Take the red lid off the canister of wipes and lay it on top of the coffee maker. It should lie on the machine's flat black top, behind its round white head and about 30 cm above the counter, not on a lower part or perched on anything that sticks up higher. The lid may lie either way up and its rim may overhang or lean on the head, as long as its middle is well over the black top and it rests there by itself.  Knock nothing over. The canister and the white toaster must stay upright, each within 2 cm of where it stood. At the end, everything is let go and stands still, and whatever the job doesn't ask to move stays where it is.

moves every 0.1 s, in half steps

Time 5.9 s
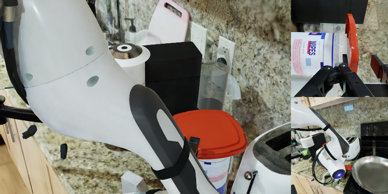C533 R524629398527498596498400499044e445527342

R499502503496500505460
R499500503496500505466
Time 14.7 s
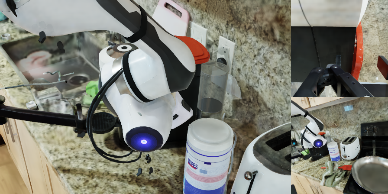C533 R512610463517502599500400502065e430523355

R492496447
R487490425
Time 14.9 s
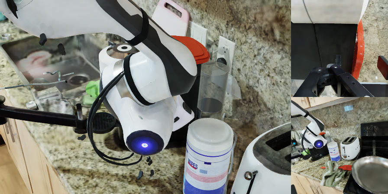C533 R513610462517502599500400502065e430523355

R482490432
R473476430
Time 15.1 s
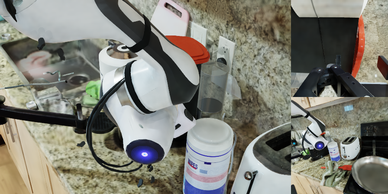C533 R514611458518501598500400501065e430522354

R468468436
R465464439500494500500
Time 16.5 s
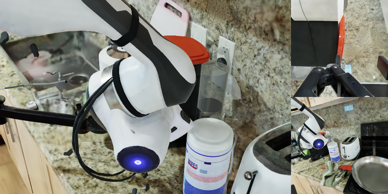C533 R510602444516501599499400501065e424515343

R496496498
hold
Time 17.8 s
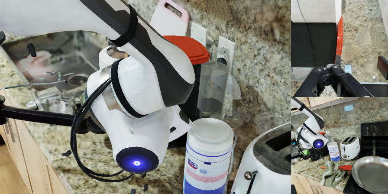C533 R509601444516500599500400500065e424514343

R504502502
R504500502
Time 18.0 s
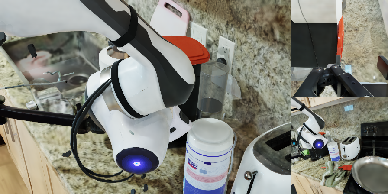C533 R509602444516500599500400500065e424514343

R504500502
hold
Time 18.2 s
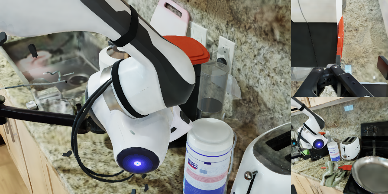C533 R509602444516500599500400500065e424514343

hold
hold
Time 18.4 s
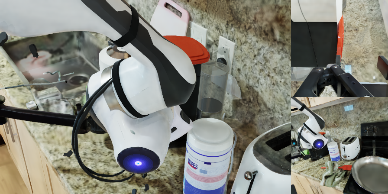C533 R509602444516500599500400500065e424514343

hold
hold
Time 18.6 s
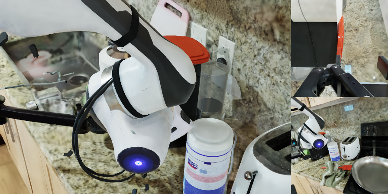C533 R509602444516500599500400500065e424515343

hold
hold
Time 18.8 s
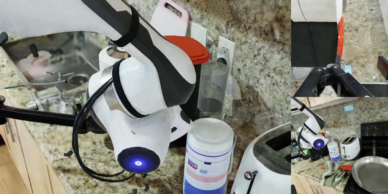C533 R509602444516500599500400500065e424515343

hold
hold
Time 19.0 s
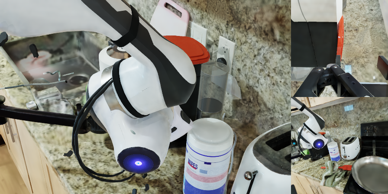C533 R509602444516500599500400500065e424515343

hold
hold
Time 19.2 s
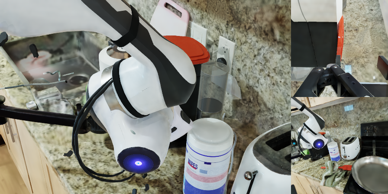C533 R509602444516500599500400500065e424515343

hold
hold
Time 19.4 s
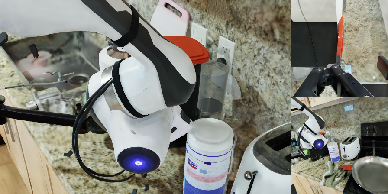C533 R509602444516500599500400500065e424515343

done
